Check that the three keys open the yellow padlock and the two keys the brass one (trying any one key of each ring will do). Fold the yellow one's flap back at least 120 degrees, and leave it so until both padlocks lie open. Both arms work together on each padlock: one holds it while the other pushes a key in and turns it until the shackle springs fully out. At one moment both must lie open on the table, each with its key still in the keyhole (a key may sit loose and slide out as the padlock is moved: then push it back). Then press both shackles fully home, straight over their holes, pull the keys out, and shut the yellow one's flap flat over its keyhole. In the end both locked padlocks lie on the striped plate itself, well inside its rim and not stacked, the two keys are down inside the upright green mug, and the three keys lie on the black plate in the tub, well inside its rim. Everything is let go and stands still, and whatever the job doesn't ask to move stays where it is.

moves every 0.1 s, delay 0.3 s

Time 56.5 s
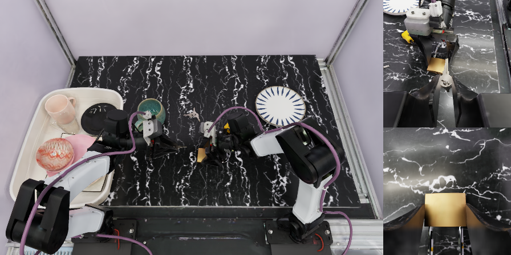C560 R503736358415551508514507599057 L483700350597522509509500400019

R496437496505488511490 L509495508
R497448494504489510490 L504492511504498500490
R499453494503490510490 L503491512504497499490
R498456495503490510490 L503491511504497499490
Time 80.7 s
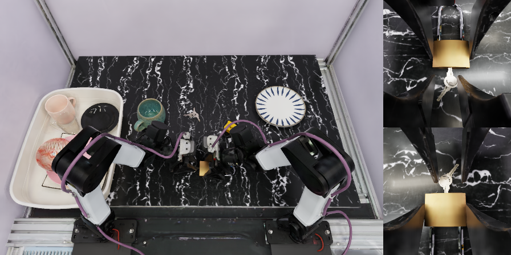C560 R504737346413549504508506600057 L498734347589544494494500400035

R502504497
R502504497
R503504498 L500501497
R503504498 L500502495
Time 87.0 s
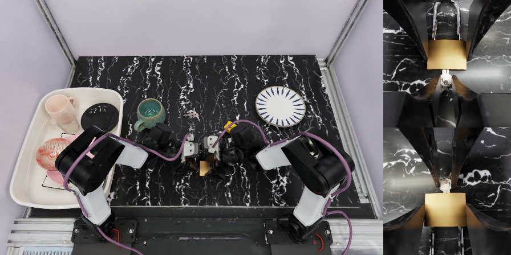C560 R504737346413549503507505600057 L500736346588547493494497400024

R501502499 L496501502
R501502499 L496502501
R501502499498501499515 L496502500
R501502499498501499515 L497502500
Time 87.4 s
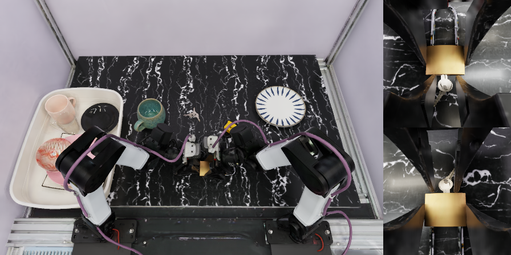C560 R504737346413549503507505600057 L501735345589546493493499400030

R501501499498501499515 L497502500
R501502500 L497502500
R502502501 L498501501
R502502501
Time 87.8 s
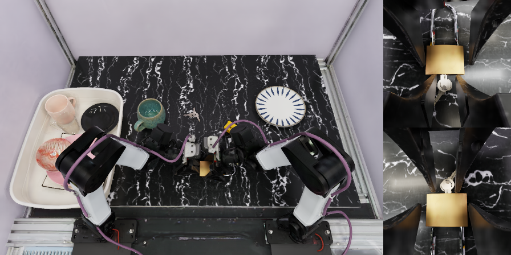C560 R504736345412548502506506600069 L501735345589546493493498400030

R502502501
R504489501 L494491501
R506476501 L487482501
R507460505500504498500 L480471501
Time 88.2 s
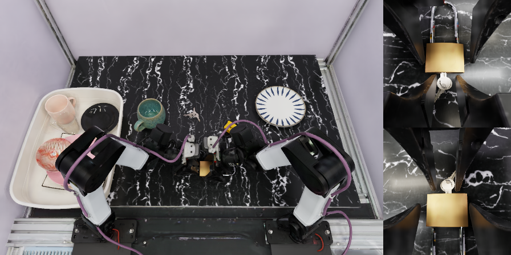C560 R504736345412548502506506600071 L500736345588546493493498400030

R506445509501504499500 L477462500
R499443538504516497500 L476451501500500494500
R494450562504528493500 L476444505499498490500
R490470579503540490480 L480438510499495485500
R490485587502548490480 L484435513500495482500
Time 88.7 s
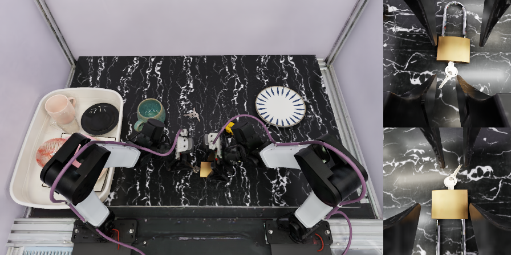C560 R506730345415553503509510599071 L494728348589546498498499400030

R489495589502552493462 L489441510499496483500
R489496590505554497476 L492447509499498484500
R488489591510554503472 L498461505500500488500
R486482592514554508487 L503471502501502492500
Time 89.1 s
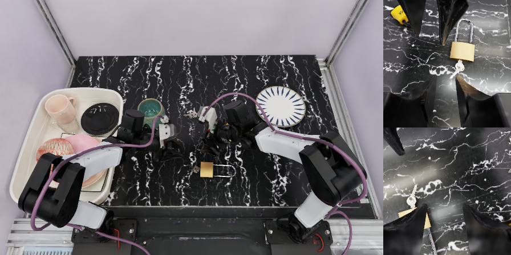C560 R505723366428562530543506590049 L486713353593535507508500400030

R487489575516543510491 L505479500502503495500
R488497559516533511500 L505483500503503496500
R491491539515520511500 L505484501504503497500
R490480528513512510500 L504484501504503497500
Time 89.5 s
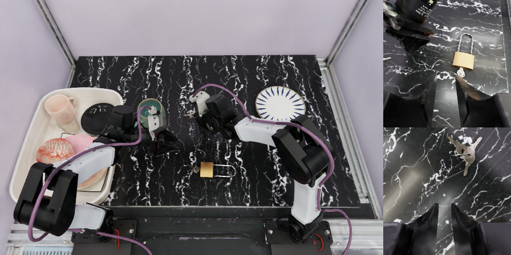C560 R503731387456569558579500561018 L484705355596527510512496401030

R487467523514507511500 L504486502504502498500
R500500500500500500500 L500500500500500500500
R500500500 L500500500500500500500
L500504499
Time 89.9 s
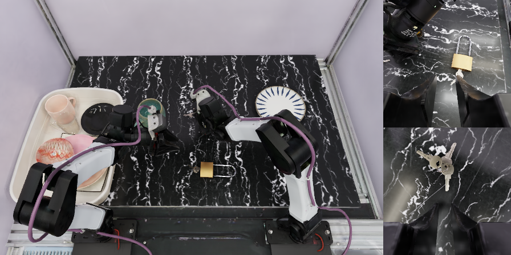C560 R504738394468567567589497546018 L485704355596525509510496401030

L500504499
L499504499
R497490503502498502482 L499504499
R495481508504498504482 L499504499
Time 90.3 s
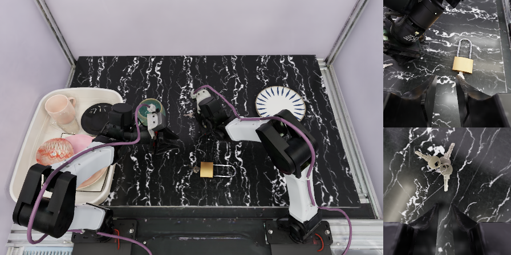C560 R505738394469567567590497545018 L485702355597524509510498400030

R494481511506497505489 L499504499
R492480514508497506500 L499504499
R491480516510497507500 L499504499
R490479519511497508500 L499504499
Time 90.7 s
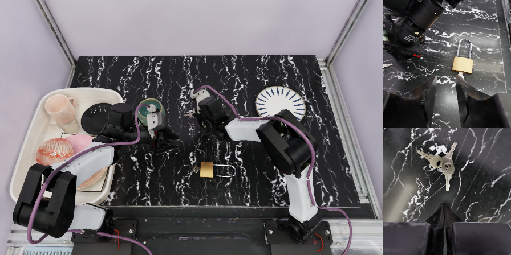C560 R504738394468567566589498545000 L485702355597524509510498400030

R489478522513497509500 L499504499
R488478523514497509500 L500504499
R489478521513498509500 L499504499
R490479517511498508500 L500504499
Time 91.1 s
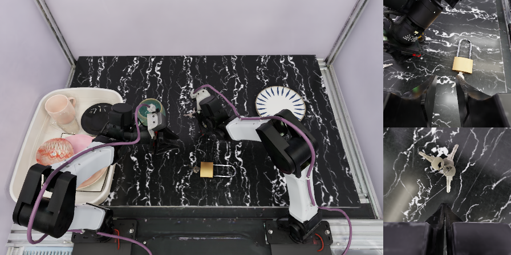C560 R504738394465566566588499547000 L485702355597524509510498400030

R492479514510499507500 L500504499
R493479513510499506500 L499504499
R494480513509499506500 L499504499
R494480512509499505500 L500503499
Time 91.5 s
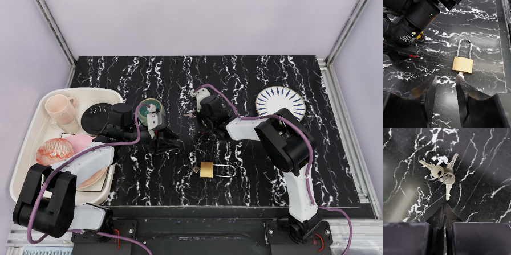C560 R503737397463563568588500548000 L485702355597524509510498400030

R495482511508499505500 L500503499
R495484509507500504500 L499503499
R496486507506500504500 L499503499
R496488505504500503500 L500503500
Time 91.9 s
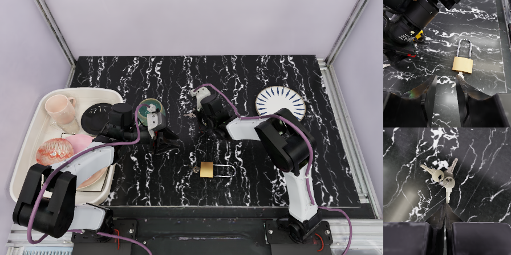C560 R502736398461561569587500549000 L485702355597524509510498400030

R498490503503500502500
R499492502
R499494501
R500495500
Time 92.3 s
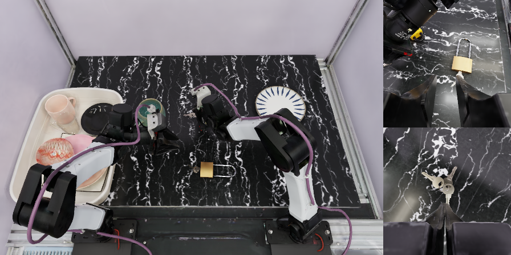C560 R501734400460557572587500549000 L485702355597524509510497401030

R500495500
R500495500
R500496500
R500497500
hold
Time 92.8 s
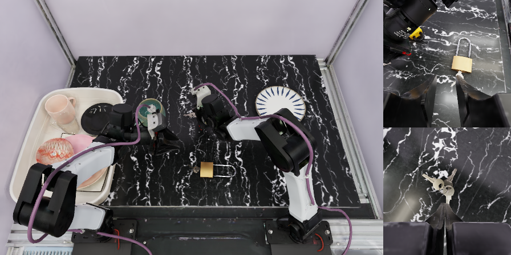C560 R501734400459556572587500549000 L485703355597524508510497401030

hold
hold
hold
hold
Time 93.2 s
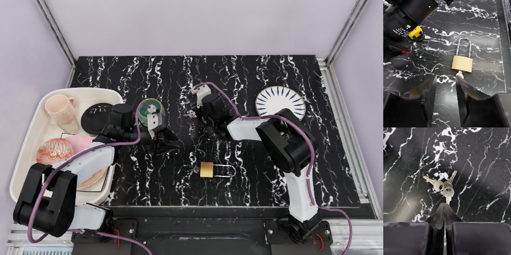C560 R501732400459555573587500549000 L485703355597524509510497401030

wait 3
R501504500499500500514
R501506501499500500509
R501509502499500499517
R501511503499500499507
R501511503499500499507
R500511502
R500510502
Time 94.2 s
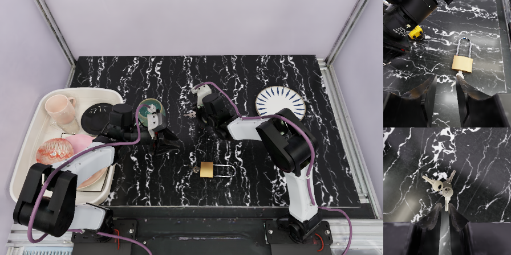C560 R501732400459555573587500549013 L485703355597524509510497401030

R499511501
R499511501
R499510501
R499510501
R499509501
R498506502
R498500503
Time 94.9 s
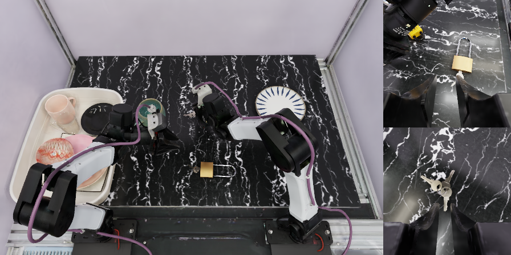C560 R502733401460556573587500549017 L485703355597524509510497401030

R497496504
R497493504
R497494503
R498496502
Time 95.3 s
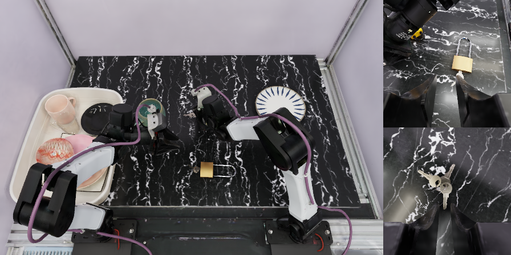C560 R502736400460558571587499549017 L485703355597524509510497401030

R499498501
hold
hold
hold
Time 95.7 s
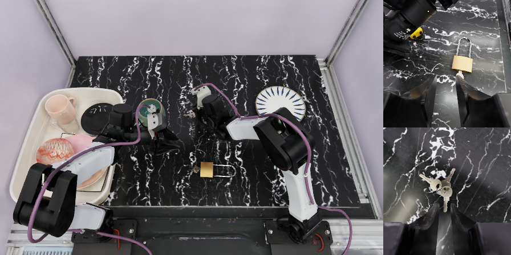C560 R502735401460556572587500549017 L485703355597524509510497401030

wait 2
R501503500
R501506500
R501508500500501501500
R501511499
R502514498
R503513497
R503512496
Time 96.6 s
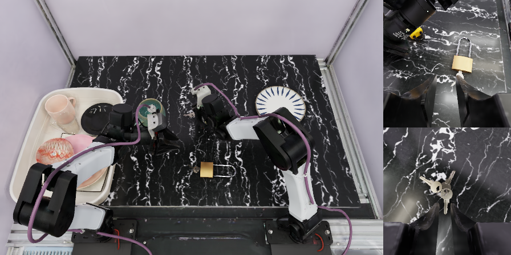C560 R501735402459555573587500549017 L485703355597524509510497401030

R503511495
R504510495
R504511494
R504511494
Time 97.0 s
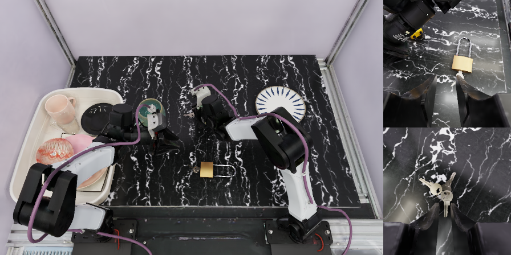C560 R501736402459554573587500549017 L485703355597524509510497401030

R504511494497501499500
R504510494
R503508495
R502504497
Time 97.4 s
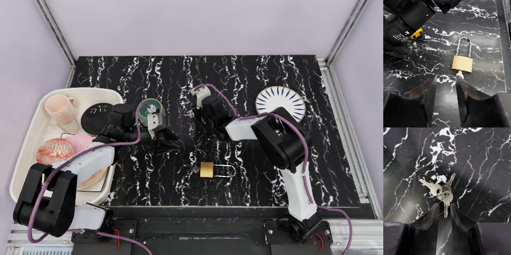C560 R501736402459554574587500549017 L485703355597524509510497401030

R502504497
R502505497
R502505497
R502504497
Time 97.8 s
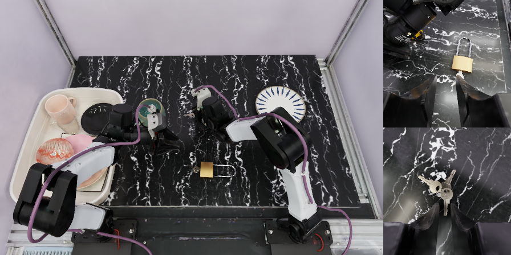C560 R501737402459554573587500549017 L485703355597524509510497401030

R502505497
R502504497
R502505497
R502504497
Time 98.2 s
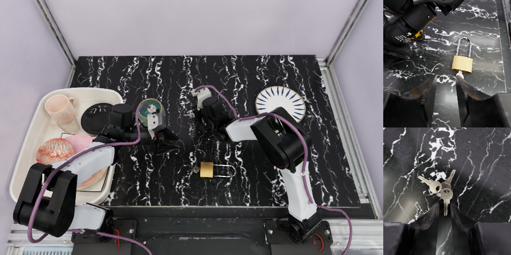C560 R501737402459554573588501548017 L485703355597524509510497401030

R502504497
R502504497
R502504497
R502504497
R502504497
R502504498
R502504498
R502504498
R502504497499500499482
R502504498499500499482
R501504497499499499489
R500504497
R500504497
R500504497
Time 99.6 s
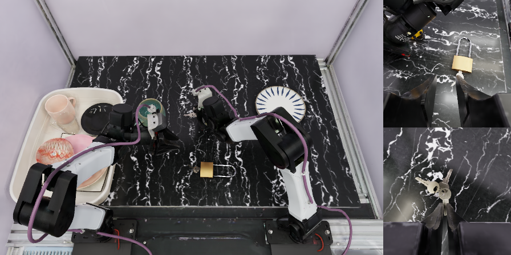C560 R502737402460554574588500547005 L485703355597524509510497401030

R501504497
R501504497
R500503497
R500504497
R501504497
R501503498
R501504497
R500504497
R500491497 L499496502503501500500
R500478497 L498493505506502500500
R500466498 L507493506506502500500
R499453500 L516494506505502500500
R495439505502498501496 L515494505503501500500
R490424510506497504496 L511494505
R485425516509497506496 L505491506
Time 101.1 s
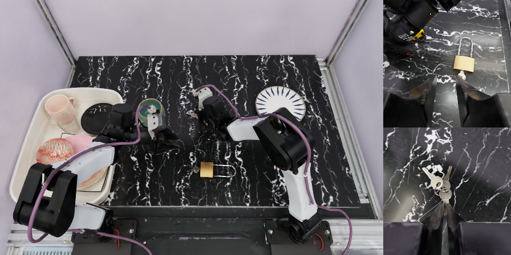C560 R504737399462559571588499547004 L485703355597524509509500400030

R483429520513497508496 L502491507
R482437522514497509496 L503491506
R484431515513492507496 L502492504
R483431517514492508496 L502495502
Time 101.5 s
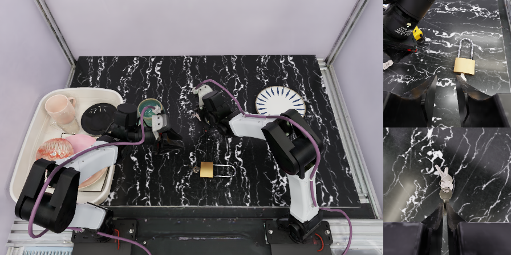C560 R506733395465568565588499548004 L488703356597525508508501400030

R482429520516493509496
R481431525517496510496
R483425520516492508496
R484428521516492508496
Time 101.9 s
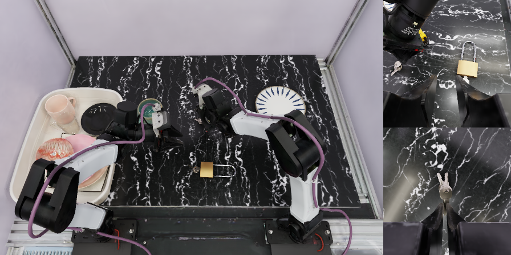C560 R506731392464571561586500551004 L488702357597524509509502400030

R484429522516493509496
R483433525517495510496
R484438525517495510496
R485437515515488508496
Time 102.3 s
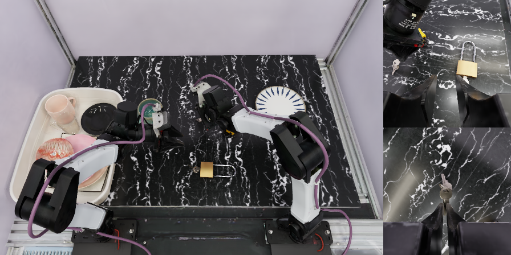C560 R506727391462572558584500555004 L488702357597524509509502400030

R486432507515481507496
R488430499514475506496
R487431495514472507496
R487437491513470508496
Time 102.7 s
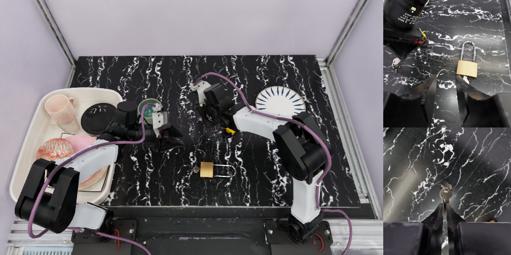C560 R506725390460573555581500558004 L488701357597524509509502400030

R488445488513469508496
R489450485512468509496
R490453483512467510496
R491456480512467511496
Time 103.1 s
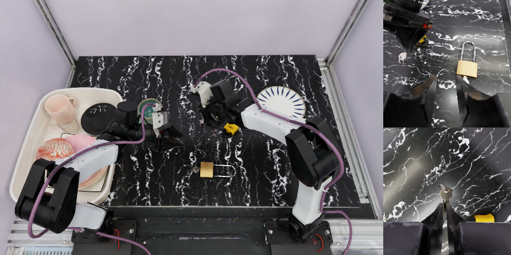C560 R507719383449574543567502574004 L488701357597524509509502400030

R492458478512467512496
R492458476513467515496
R491458475513467517496
R490457475514468519496
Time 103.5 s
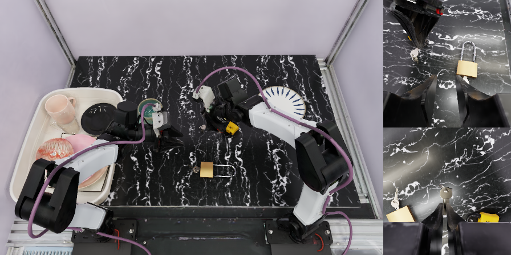C560 R508715375438573527546507589004 L488701357597524509509502400030

R489457475514468521496
R487460485514475519496
R483461488514479519496
R479462490514482519496
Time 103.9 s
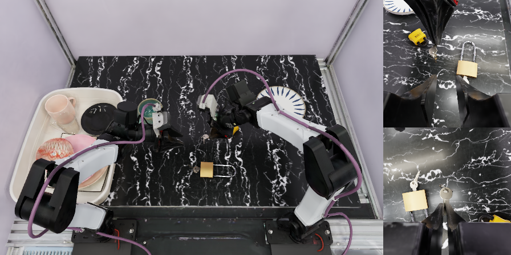C560 R509713365427568508522511597004 L488701357597524509509502400030

R478462490514483519496
R479462495514486518496
R477462501515489516496
R476464503515491514496
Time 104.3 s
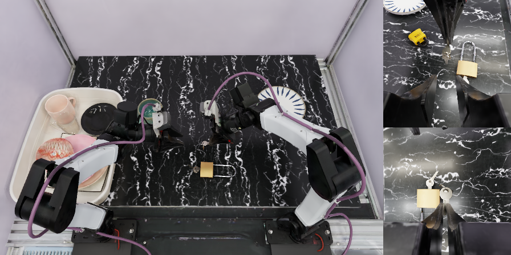C560 R508711358421561496505513599004 L488701357597524509509502400030

R474465506515492513496
R474465507515493513496
R474465509514494513496
R474465510514495513496
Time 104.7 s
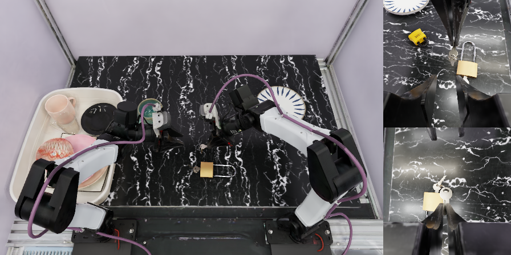C560 R506710355419558492499513599004 L488701357597524509509502400030

R476466511513496512496
R478466512513496512496
R481467513513497512496
R482467514513497512496
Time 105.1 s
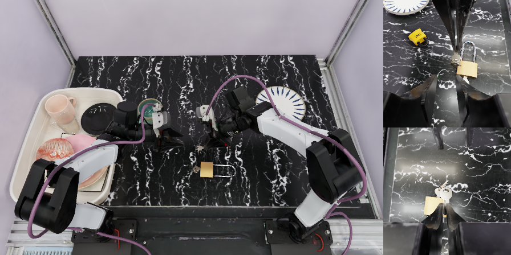C560 R504710354418557491496511599004 L488701357597524509509502400030

R483467514513497511496
R483468513513497511496
R484469512512497511496
R486470512511497510496
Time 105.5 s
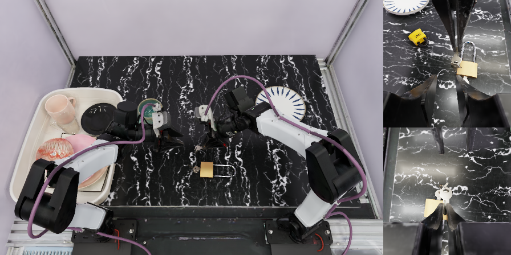C560 R503709354418556491496511599004 L488701357597524509509502400030

R489475510509498508496
R493484508506499505496
R498495503503499502496
R500502500
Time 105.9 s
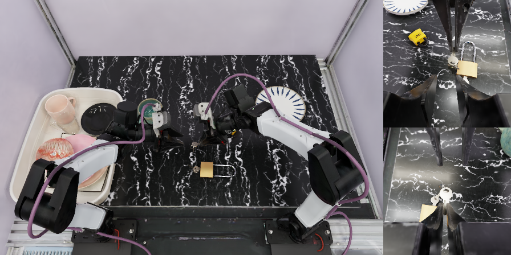C560 R500704356415552493494503600004 L488701357597524509509502400030

R501504500
R501504500
R501504500
R501504500
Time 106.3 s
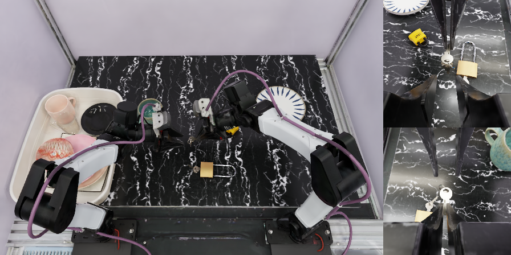C560 R498700357413549494493498600004 L488701357597524509509502400030

R501504500
R501504500
R501504500
R501504500
R501504500
R501504500
R501504500
R501504500
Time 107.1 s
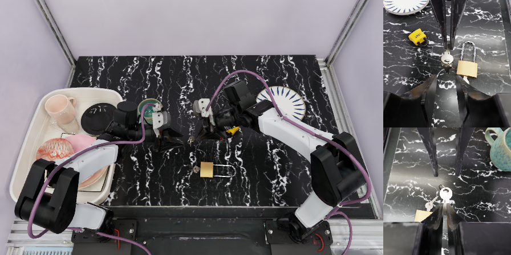C560 R498700357413549494492498600004 L488701357597524509509502400030

R501503500
R501502501
hold
hold
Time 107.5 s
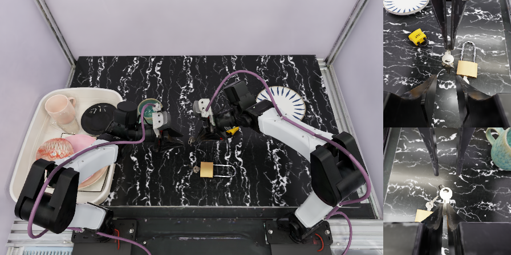C560 R498701357413549494492499600004 L488701357597524509509502400030

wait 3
L507501500500500502500
L513502500501499503500
L517503501501498505500
L515505504501497505500
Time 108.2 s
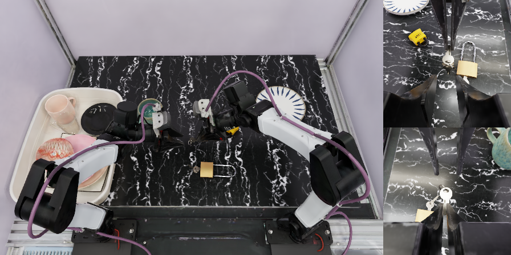C560 R498701357413549494492499600004 L489701357597524509509502400030

L508506507500495504500
L505508508499495504500
L505510507498496503500
L507510506497497503500
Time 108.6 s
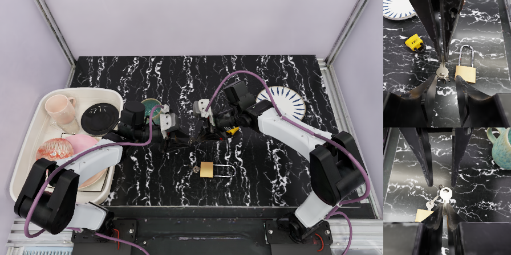C560 R498701357413549494492499600004 L494700355596526508506505400030

L508510506497497503500
L509510507498497503500
L506509506498497502500
L503508506498497502500
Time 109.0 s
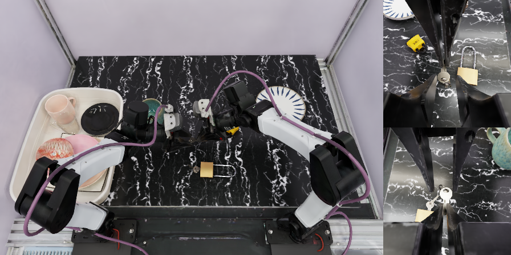C560 R498701357413549494492499600004 L496700356596527509508506400030

L501507506498497501500
L501506506499497501500
L501506506499497501500
L501506506499497501500
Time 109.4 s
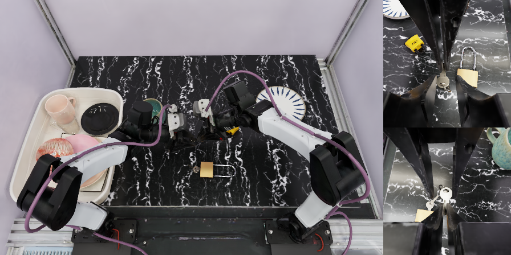C560 R498701357413549494492499600004 L497701356595529509508505400030

L501505505
L501502504
L501499502
hold
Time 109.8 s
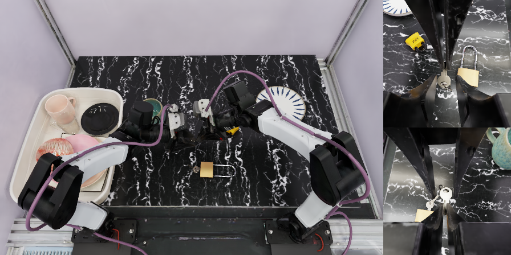C560 R498701357413549494492499600004 L497703356595530510510504401030

hold
hold
hold
hold
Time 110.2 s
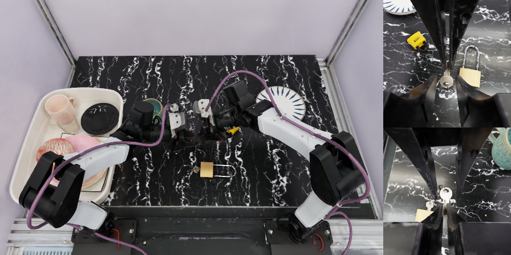C560 R498701357413549494492499600004 L498703357595530512511504401030

L499501499500501500470
L499501499500501500470
L499501499500500500481
L499501499500500500483
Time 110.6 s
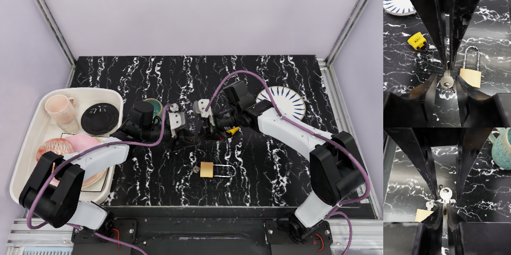C560 R498701357413549494492499600004 L498703357595530512511505401025

L499501499500500500483
L499501499500500500483
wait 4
L499501499500500500514
L499501499500501500511
L500501499500501500510
hold
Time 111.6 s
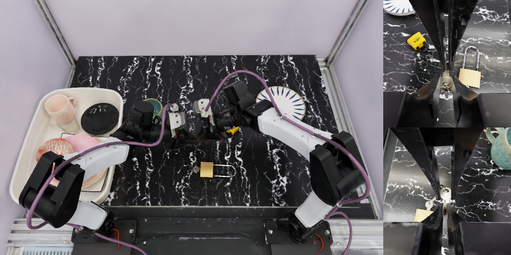C560 R498701357413549494492499600004 L498703357595530512511504401019

L500501498
hold
L500500499
L501498498
L501499499
hold
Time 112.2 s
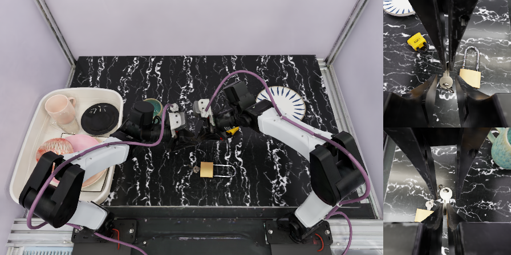C560 R498701357413550494492499600004 L498702357595530511510505401029

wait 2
L500499500499500501471
L500499500499500501471
L500499500499499501482
L500499500499499500483
